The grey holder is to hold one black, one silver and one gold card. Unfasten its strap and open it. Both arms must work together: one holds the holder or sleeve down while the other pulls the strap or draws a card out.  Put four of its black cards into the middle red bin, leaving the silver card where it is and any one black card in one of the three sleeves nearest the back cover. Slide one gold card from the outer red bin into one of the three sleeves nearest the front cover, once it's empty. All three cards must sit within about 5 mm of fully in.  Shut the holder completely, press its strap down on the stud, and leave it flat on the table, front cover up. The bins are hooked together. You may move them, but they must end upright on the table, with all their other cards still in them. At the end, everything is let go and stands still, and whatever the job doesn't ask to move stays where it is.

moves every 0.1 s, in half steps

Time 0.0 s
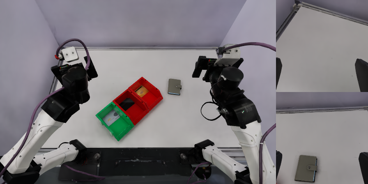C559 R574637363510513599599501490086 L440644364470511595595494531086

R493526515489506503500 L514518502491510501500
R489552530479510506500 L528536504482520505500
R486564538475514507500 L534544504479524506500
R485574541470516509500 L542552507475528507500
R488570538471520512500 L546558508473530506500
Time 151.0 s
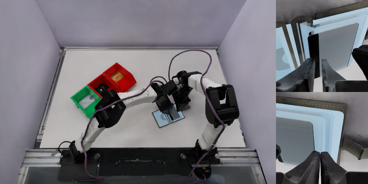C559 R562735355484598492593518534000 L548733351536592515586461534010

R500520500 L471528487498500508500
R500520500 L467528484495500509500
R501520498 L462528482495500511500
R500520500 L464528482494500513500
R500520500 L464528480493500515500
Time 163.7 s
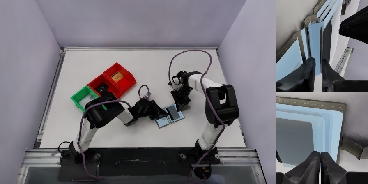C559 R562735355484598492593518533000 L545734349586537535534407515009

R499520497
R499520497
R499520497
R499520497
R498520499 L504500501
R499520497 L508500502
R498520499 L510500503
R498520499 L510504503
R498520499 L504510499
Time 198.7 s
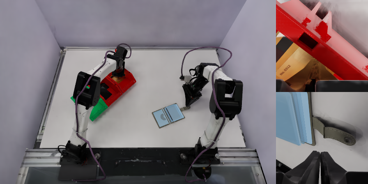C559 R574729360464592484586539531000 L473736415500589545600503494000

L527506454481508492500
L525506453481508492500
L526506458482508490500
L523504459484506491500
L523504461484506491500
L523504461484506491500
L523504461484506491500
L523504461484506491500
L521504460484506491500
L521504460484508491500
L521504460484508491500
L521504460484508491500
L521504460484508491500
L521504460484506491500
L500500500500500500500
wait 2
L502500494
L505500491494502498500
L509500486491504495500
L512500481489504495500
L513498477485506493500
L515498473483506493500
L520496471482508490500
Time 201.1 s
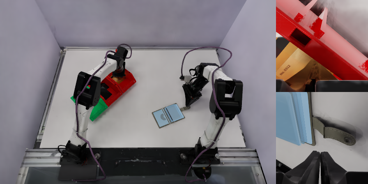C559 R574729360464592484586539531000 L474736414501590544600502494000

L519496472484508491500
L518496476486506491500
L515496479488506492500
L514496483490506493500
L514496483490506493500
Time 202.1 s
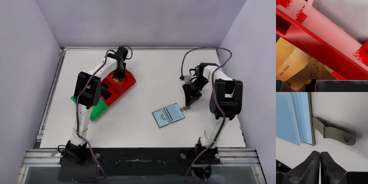C559 R574729360464592484586539531000 L475736410506593536600497491000

L504494501
L501494504
L500494506
L500494506
L500494506
L500494506
L500494506
L500494506
L501478504506500500500
L501460503508500500500
L500442500511500499500
L501426498515500500500
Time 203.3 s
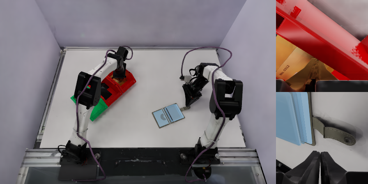C559 R574729360464592484586539531000 L476736409506594534599497490000

L501410498517498499500
L499394502520498498500
L496400507520514496540
L492416512520530496540
L491434514518544495540
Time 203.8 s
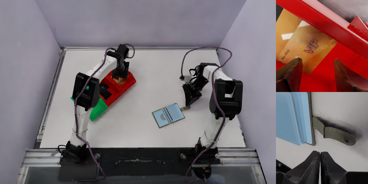C559 R574729360464592484586539531000 L477729406509593535598497481040

L492448512516552495526
L495452515515556492522
L493448521518558491511
L492444525520558489500
L495444524520560489500
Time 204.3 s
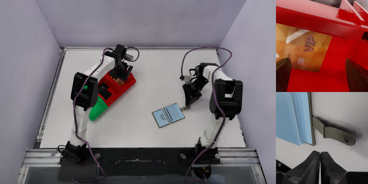C559 R574729360464592484586539531000 L477730405522594527586494450064

L495444522520560489500
L496444520518562491500
L496444520518544491500
L497444522517528493500
L499450525517514493500
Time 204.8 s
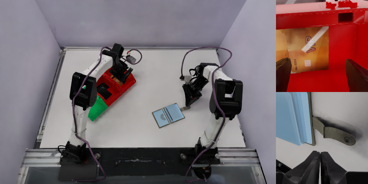C559 R574729360464592484586539531000 L476729404531593521569493428064

L497450524515506492500
L498452527515502492500
L496450526515500492500
L497454524515498492500
L497462518512498495500
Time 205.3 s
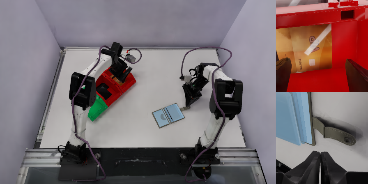C559 R574729360464592484586539531000 L476727406533592522567493426064

L502466513510498495500
L505476510508500496500
L506488508
L505498506
L501504503
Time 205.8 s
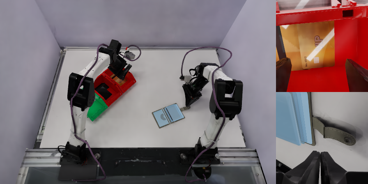C559 R574729360464592484586539531000 L476723407535590526567495426064

L500506500
L500506500
L501506498
L501506498
L501506498
L501506498
L501504498
L501506498
L499522497498494506500
L497538497497490510500
L493556496496486513500
L487570494492484519500
L487572488488486517500
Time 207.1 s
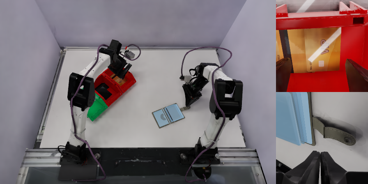C559 R574729360464592484586539531000 L475724409532590530570498428064

L490572484487490515500
L491570482488492511500
L490566484491494510500
L493566483491494508500
L493566483491496508500
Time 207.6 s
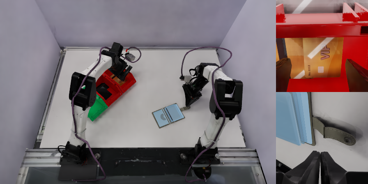C559 R574729360464592484586539531000 L475729409530591529571499430064

L493564483491496508500
L493560483491496508500
L493562483489496507500
L493564483489496509500
L491564481489496509500
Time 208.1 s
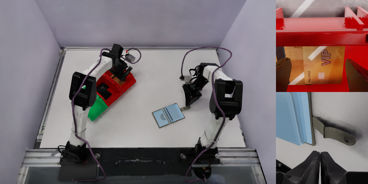C559 R574729360464592484586539531000 L475731410530590530571499430064

L490560478489496509500
L490552478489496509500
L492548479489496509500
L491546481489496507500
L491546481489496507500
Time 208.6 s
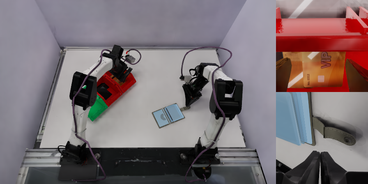C559 R574729360464592484586539531000 L475733410530591530572499430064

L491542481489496507500
L495530484492498506500
L499514491
L497514491
L499512491
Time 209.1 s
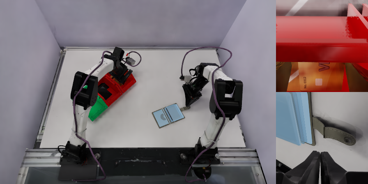C559 R574729360464592484586539531000 L475737408527592528573500431064

L499512491
L499512491
L499512491
L499512491
L499512491
L499512491
L499510491
L499512491
L499512491496500501482
L499512491496500501482
L499512491496500501487
L499512489494500500494
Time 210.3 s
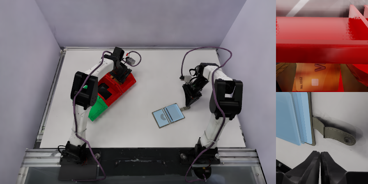C559 R574729360464592484586539531000 L475737409526592529573501432053

L499512489494500500494
L499512489494502500494
L499510489494500500504
L499510489
L499510489
L499512489
L499512489
L499510489
L499510489
L499512489
L499512489
L499512489
L499512489
L499512489
L499510489
L497488489
L497464491
L497434491494502498500
L496406492
L498362499502504492500
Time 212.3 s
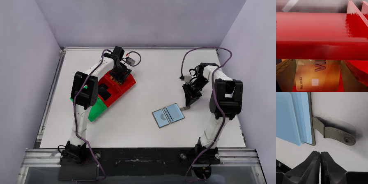C559 R574729360464592484586539531000 L474735406525594524573498432053

L501322509509506486500
L503346509510506487500
L513350493512500483500
L515364471510492482500
L530378451508478480500
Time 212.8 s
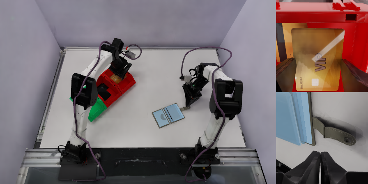C559 R574729360464592484586539531000 L476721405528594521573493432053

L549378442514468475500
L552392447514468475500
L562410450516464476500
L564422463518460476500
L549432471517460478500
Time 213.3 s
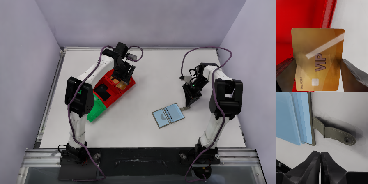C559 R574729360464592484586539531000 L484715389530593522584485449053

L553426470519458479500
L559418472522454476500
L551418478522458477500
L556420474520458475500
L558422474520454475500
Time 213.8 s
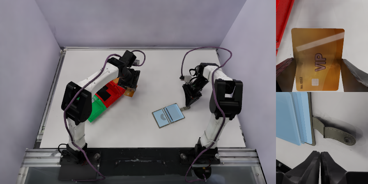C559 R574729360464592484586539531000 L494714378530591527593479469053

L549428477520458477500
L555426471518456476500
L559426470518454474500
L551426478518456474500
L554428473518454474500
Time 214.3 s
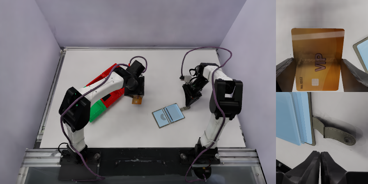C559 R574729360464592484586539531000 L504714366527591532596475490053

L555428471518452474500
L549428477518456474500
L555430471517456474500
L559432472517454474500
L558434476516454476500
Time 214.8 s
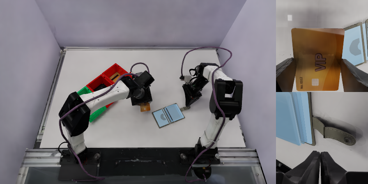C559 R574729360464592484586539531000 L513714356524589538595470512053

L566444477515458479500
L570454484512460483500
L562458496511464485500
L571468507511470491500
L576474513510474495500
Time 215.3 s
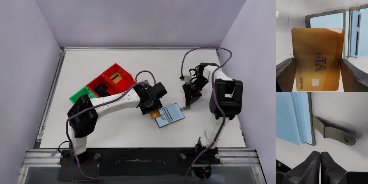C559 R574729360464592484586539531000 L525717348519589541591468528053

L585478522511480499500
L587484523510486503500
L576486524509490505500
L561480525509494505500
L547472523509494505500
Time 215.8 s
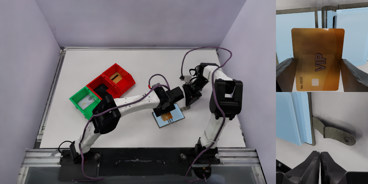C559 R574729360464592484586539531000 L541725349511591540591474533053

L529458522510496501500
L525456520511496499500
L522454517511498499500
L528454519511498499500
L528458519511500499500
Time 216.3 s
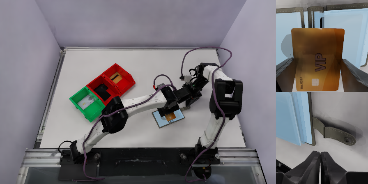C559 R574729360464592484586539531000 L545727350508592539591477535053

L520458517511500499500
L518456516511500499500
L517452518511498497500
L521452519511498497500
L514450517511498497500
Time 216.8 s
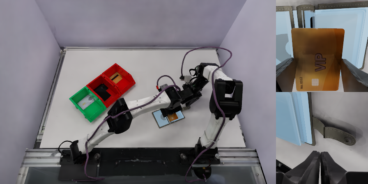C559 R574729360464592484586539531000 L549730350505592538592480535053

L510450516512500495500
L502448515512500495500
L503444518513500493500
L503444518513500493500
L503444516513500493500
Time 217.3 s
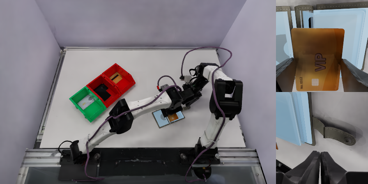C559 R574729360464592484586539531000 L549730350504592539592481535053

L503446516511500493500
L507446513509500492500
L509450511507500492500
L506458506506500494500
L501474503
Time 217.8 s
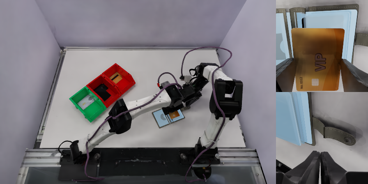C559 R574729360464592484586539531000 L550724352506590543591477535053

L498492499
L499506497
L499514497
L499516497
L499514497
L501514498
L501514498
L501514498
L501514498
L501512498
L501524496
L503536497
L501538496
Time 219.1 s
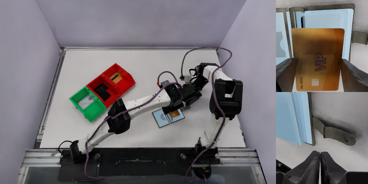C559 R574729360464592484586539531000 L550722352507590544591476534053

L503542497
L504538499
L506534500
L506534500
L506530500
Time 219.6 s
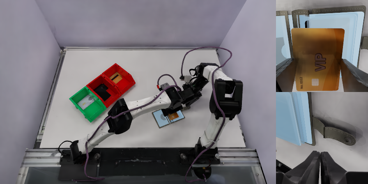C559 R574729360464592484586539531000 L550729351506590543591478534053

L506522500
L504522501
L502524501
L502522501
L502516501
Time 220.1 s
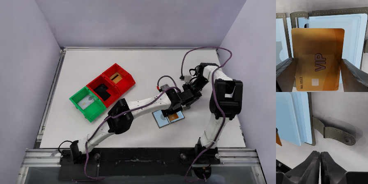C559 R574729360464592484586539531000 L550732351506590543591478534053

L504510501
L502508501
L500510500
L500510500
L500508500
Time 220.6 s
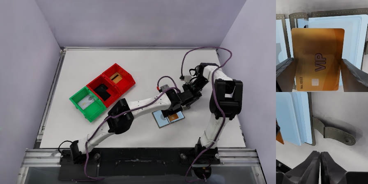C559 R574729360464592484586539531000 L550733351506590543591477534053

hold
hold
hold
hold
L501500498499500497514
L501500498499500497512
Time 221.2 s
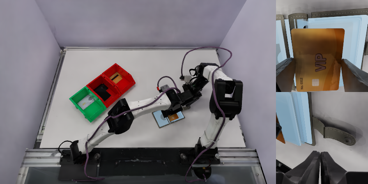C559 R574729360464592484586539531000 L550734351506590543591477534059

L501500498498500499510
L502488501
L502488501
L502488501
L502488501
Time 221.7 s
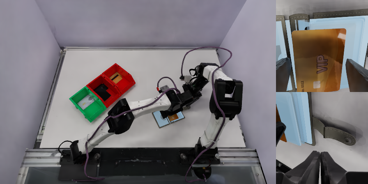C559 R574729360464592484586539531000 L550734351506590543591477534065

L502490501
L502494501
hold
hold
hold
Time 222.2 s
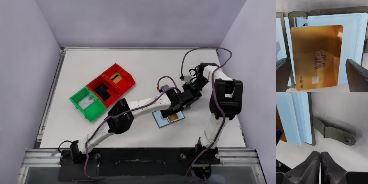C559 R574729360464592484586539531000 L551733351507590543591477534065

L499482502
L499462502
L499446502
L496444499
L478474491492506491460
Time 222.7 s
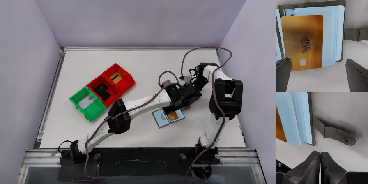C559 R574729360464592484586539531000 L553721352511589544590472533059

L464504482486510483460
L453520477480514471460
L477484493484514449486
L502458507488514431491
L511456505489516427500
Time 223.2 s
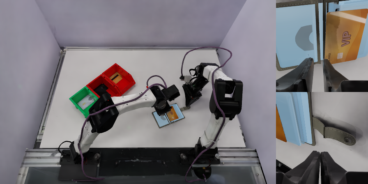C559 R574729360464592484586539531000 L540725347524592530588466534013

L513468498493518429500
L513480493496518432500
L516486495504516432500
L521484498511514430500
R481502492502500494500 L527480506520512429500
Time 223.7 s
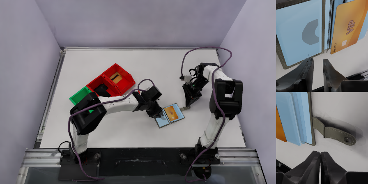C559 R574729360464592484587539531000 L535728344552582523575443532013

R463506484504500487500 L531476510525508426500
R465506485504500489500 L533466515523506440500
R462502486509502486500 L533460516524504443500
R471500497511506485500 L530454518524502444500
R473504494511508485500 L519466512520500448500
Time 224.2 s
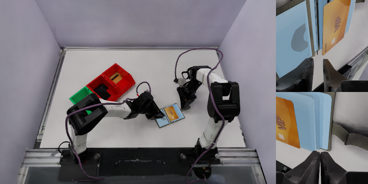C559 R566730356470594484588534533000 L538729344573562529558422523013

R479504500508506488500 L510474507514500460500
R481504500508506488500 L512476508513500464500
R487504502507506490500 L510482507512500468500
R487504500507506490500 L503496505508500473500
R484502497509504490500 L497506501505500476500
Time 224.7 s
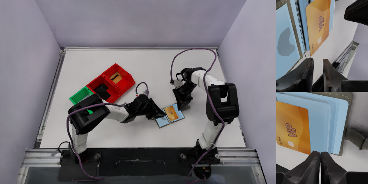C559 R562730355475596485590528533000 L539727345581548533545412518013

R485502500509504490500 L497502501505500476500
R485502500509504490500 L496500501508500475500
R489502503509504492500 L496498499507500477500
R494502505506504494500 L496496499506500481500
R501502504506504495500 L496492501503500484500
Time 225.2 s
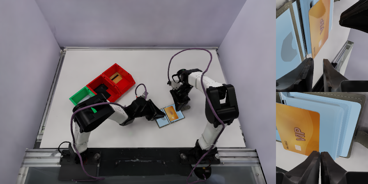C559 R559731354479597487591525534000 L539728346585541534538409515013

R502500507505504497500 L494492498502500488500
R502500507505502497500 L492496498501500490500
R503500505505502497500 L490502497500500494500
R503500505505502497500 L492502498
hold
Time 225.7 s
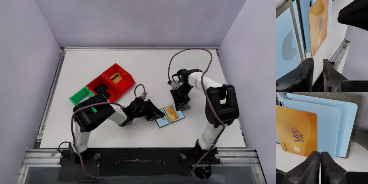C559 R560731354480597489592523533000 L538728345586538534535408515013

L500494500
L502494501
hold
hold
hold
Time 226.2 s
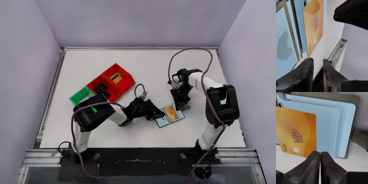C559 R560731354480597490592522533000 L539726346587536534533407514013

hold
R491504495
R482508490501498496500
R477512487 L502512501
R476512488504498495500 L504520501
R485508495 L506522502
R493510502 L510516503
